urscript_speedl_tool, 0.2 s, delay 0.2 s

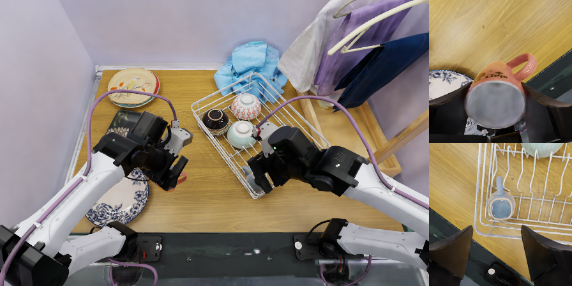R 145 674 289, -40 79 46, 76 1 65, 69. L -140 708 290, 33 91 24, 76 -10 -65, 67. Camera 853, 0 87 49, 100 0 0

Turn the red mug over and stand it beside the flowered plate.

speedl(in_tool([0.000, 0.000, 0.000, 0.00, 0.00, 0.00]), a=5) # right
rq_move(48) # right
speedl(in_tool([-0.016, -0.003, 0.042, 0.05, 0.01, 0.03]), a=5) # left
rq_move(178) # left
